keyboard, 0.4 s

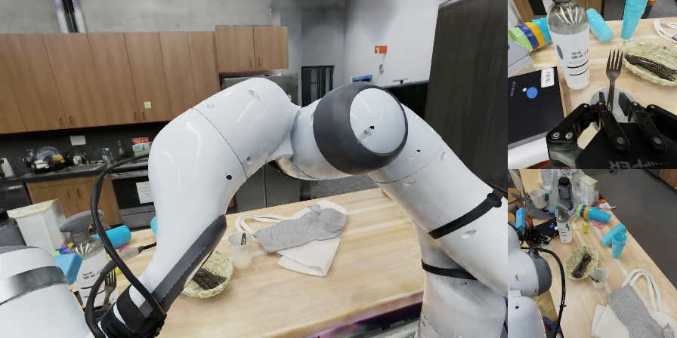R -338 360 343, -7 59 80, 100 0 8, 31. Camera 470, -2 27 96, 100 8 0

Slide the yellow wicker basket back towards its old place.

> d3 r18 s13 x1
